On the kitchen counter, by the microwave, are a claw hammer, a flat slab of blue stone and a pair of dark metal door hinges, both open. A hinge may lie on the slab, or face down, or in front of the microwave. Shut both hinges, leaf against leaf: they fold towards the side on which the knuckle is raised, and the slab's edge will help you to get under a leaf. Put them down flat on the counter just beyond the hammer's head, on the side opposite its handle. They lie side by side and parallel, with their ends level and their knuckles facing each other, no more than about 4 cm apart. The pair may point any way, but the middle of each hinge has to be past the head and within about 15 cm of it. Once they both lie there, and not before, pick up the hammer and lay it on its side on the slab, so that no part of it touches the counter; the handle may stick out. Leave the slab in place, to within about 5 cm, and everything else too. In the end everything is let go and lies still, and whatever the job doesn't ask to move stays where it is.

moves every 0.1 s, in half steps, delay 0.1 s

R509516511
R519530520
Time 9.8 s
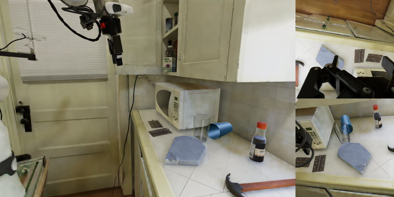C510 R471495397511598516464488592088e361435324

R539566544496500502493
R556596564496500502493
R570620580495500505490
R577634589493500505495
R582636593493500505491
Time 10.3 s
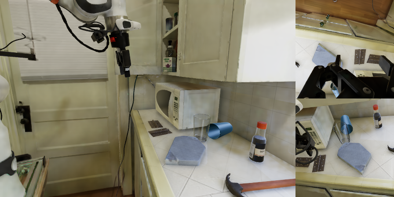C510 R478508405509599514463490592078e371432331

R584632595493500505495
R588626594493500505491
R592624594493500505494
R594626593492502503491
R596628595492502503495
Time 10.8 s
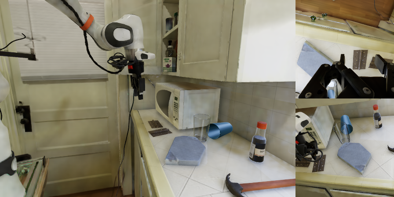C510 R491534420505599511462492592064e396430346

R594628597492500503491
R595630599492500503495
R595630601492500503491
R595632601492502503495
R595630599492502503489
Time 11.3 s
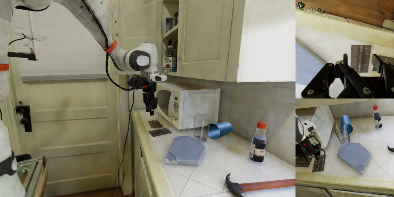C510 R505558436502600506461495592052e422441361

R594628595492502501494
R580606577494500501495
R565586557494502499500
R546550533494502499500
R530520515494502497500
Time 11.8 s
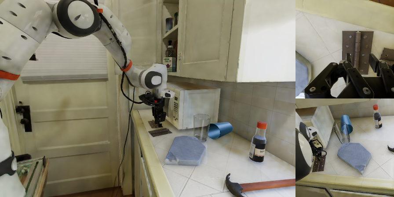C510 R516579450499600505461495592043e439458374

R519500504494502497500
R512492499494502497500
R507492495494502499500
R505496493494502499500
R503498494
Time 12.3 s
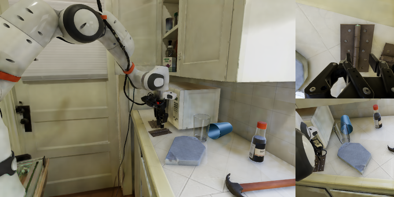C510 R519580452500600504462497592043e441462376

R503500496
hold
hold
hold
hold
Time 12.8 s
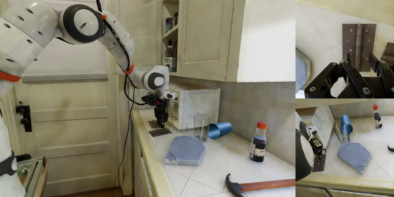C510 R520580451500600502462498592043e441462376

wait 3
R498522500500500500490
R496542500500498500490
R496552500500498500493
R498554504
R503538508
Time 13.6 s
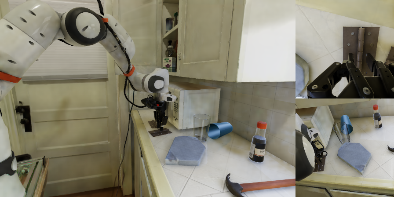C510 R518585451499600501462499592033e442464377

R507520507
R509506507
R507502507
R507502507
R507502505
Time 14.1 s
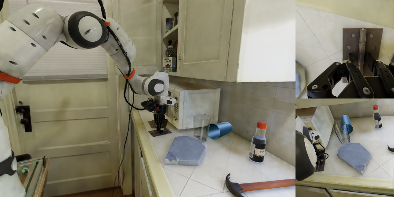C510 R518589451499600501461499592033e443466378

R504502503502500496466
R502502502502500498466
R500502500502500498470
R498504496500502500479
R497504494500502500488
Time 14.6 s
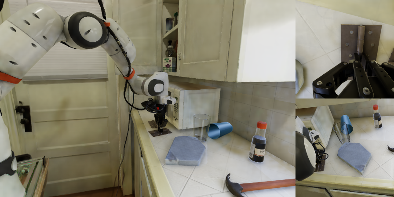C510 R519588452500600502461498592012e443466378

R497504494500502500488
R497504494500500500488
R497504494
R497504494
R497504494
R497504494
R495484495
R495462495
R502436466500502500490
R507408437500506500490
R513412392500516502490
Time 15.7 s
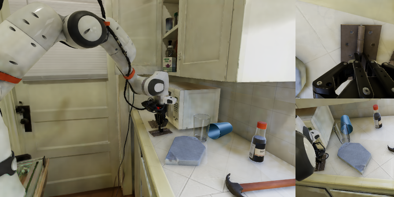C510 R521587450501600502462499593012e443465377

R515426355500526504490
R512448331503534506490
R508462328505536507490
R506470334507536505490
R505470342506536503490
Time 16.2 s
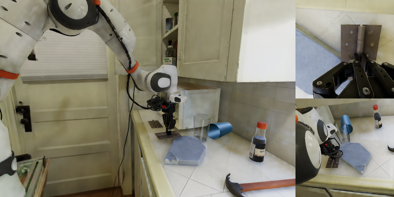C510 R528580422502600499479501598012e440455367

R506470348506534503490
R508468350508534503490
R509470358508534503490
R512474364508534501490
R507490405508522501490
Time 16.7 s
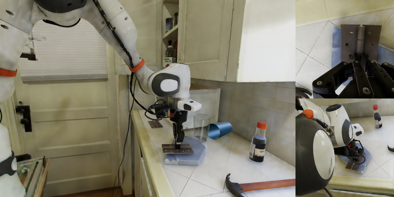C510 R533581388500600498503502600012e439450357

R501504443508512501490
R494500487508504501490
R495494511508500501490
R498486520508498499490
R501484522508496499490
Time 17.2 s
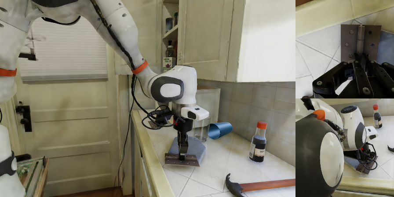C510 R534583375500600498512502599012e440449353

R501484522508496501490
R501482522508496501490
R500482520508498501490
R502482514
R503486506
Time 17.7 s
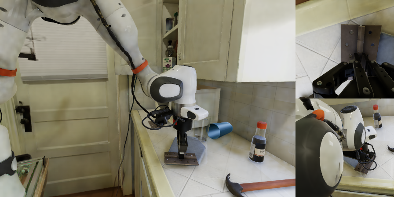C510 R533583378500600501511499599012e439449353

R502492500
R500496496
R498500496
R496502498
hold
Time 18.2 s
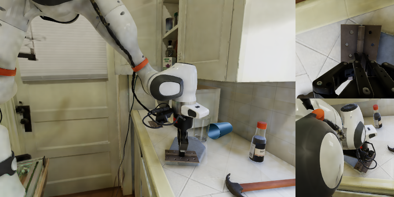C510 R534581378501600503511497599012e439449352

hold
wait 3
R502512500
R504524502
R504524502
R504522502
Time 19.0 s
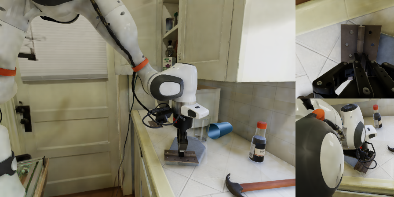C510 R533581378500600502511498599012e439449352

R506518501
R508512503
R510510503500500496540
R510510503500500496540
R508510503500500496540
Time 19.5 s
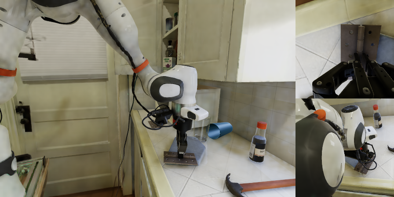C510 R533583378499600502511498599022e440449353

R506512501500500498540
R502512500498500500540
R500508500498500500540
R500504500498500500538
R500500500500500498529
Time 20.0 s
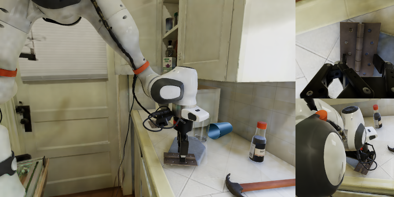C510 R534584378500600502511498599063e440450353

R500498500500500498520
R498498500498500500511
R496498498
R496498498
R498498496
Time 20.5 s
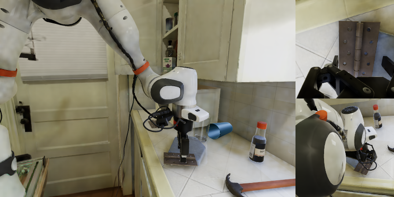C510 R534584379500600503511497599088e441450353

R497498494
R497498494
R497498494
R497498494
R498498496
R498500498514500498500
R498502498528500497500
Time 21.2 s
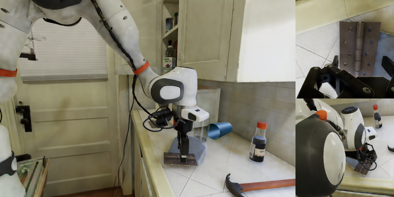C510 R534584378500600502511498599088e441450352

R498504500550498494500
R498506496567498490500
R499498494575500489500
R501492494577500487500
R506486503577500485500
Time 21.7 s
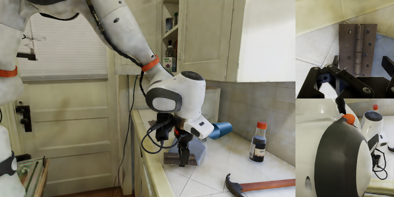C510 R533585379501594535512465593088e443450342

R506484515577500485500
R507482525569500486500
R512480529559502487500
R516478518541502489482
R521478508525502491482
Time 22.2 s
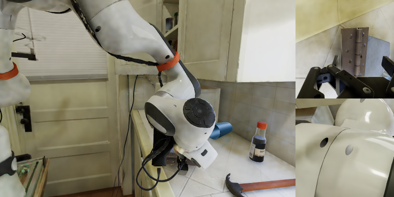C510 R531583380505570571509429570085e445453327

R520476500513504492468
R520474496509504493478
R517474494509504493468
R515474492507504493479
R513476488507504493468
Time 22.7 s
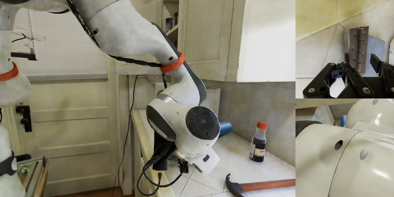C510 R532583379505568573509427567044e446455324

R511478489507504493478
R511478489507502493465
R509480491505502493471
R509476495491502495481
R510474501477502495490
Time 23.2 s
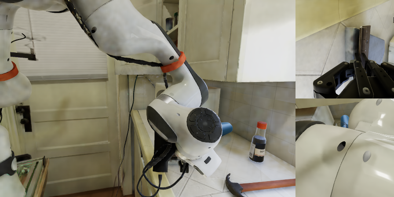C510 R533582377505567574509426567008e445454324

R508476503454504500494
R505478505434504502495
R503474510424504503495
R500474514420504502495
R499478512422504501495
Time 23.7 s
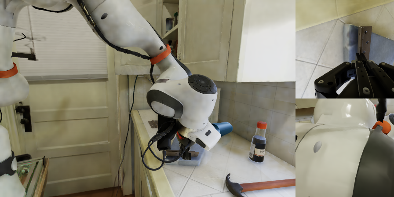C510 R534579379501587549509451587004e442450335

R501480510423506499495
R507482507423506499495
R511484509426504501495
R513486510426504503495
R520492514428504505495
